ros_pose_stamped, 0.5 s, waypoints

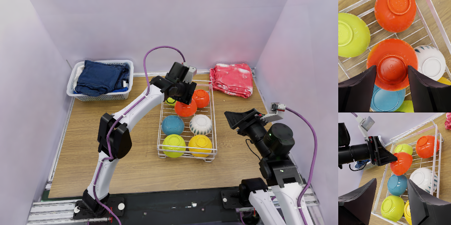R 247 -237 294, 97 22 -8, 11 -73 -67, 50. L 426 -87 178, 48 -50 -72, -59 -79 14, 52. Camera -134 25 896, 56 -3 -83, -6 -100 0
right_pose: {position: {x: 0.2471, y: -0.2370, z: 0.2935}, orientation: {x: -0.712, y: 0.187, z: -0.600, w: 0.313}}
right_gripper: {position: 0.0499}
left_pose: {position: {x: 0.4259, y: -0.0865, z: 0.1776}, orientation: {x: 0.888, y: -0.269, z: 0.327, w: 0.180}}
left_gripper: {position: 0.0518}

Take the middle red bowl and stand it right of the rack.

right_pose: {position: {x: 0.2790, y: -0.1938, z: 0.2887}, orientation: {x: -0.701, y: 0.207, z: -0.507, w: 0.456}}
right_gripper: {position: 0.0497}
left_pose: {position: {x: 0.4070, y: -0.0650, z: 0.2500}, orientation: {x: 0.851, y: -0.106, z: 0.344, w: 0.382}}
left_gripper: {position: 0.0107}
